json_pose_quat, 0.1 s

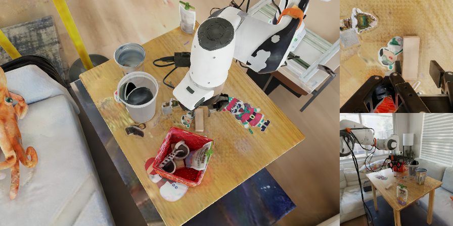R 673 121 55, -3 -1 -100, -73 68 1, 46. Camera 985 340 775, -30 -35 -89, -75 66 -1
{"arm": {"position": [0.673, 0.121, 0.055], "rotation": [0.014, 0.400, -0.917, -0.001], "gripper": 0.046}}

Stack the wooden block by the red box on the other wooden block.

{"arm": {"position": [0.676, 0.122, 0.037], "rotation": [0.005, 0.399, -0.917, 0.001]}}
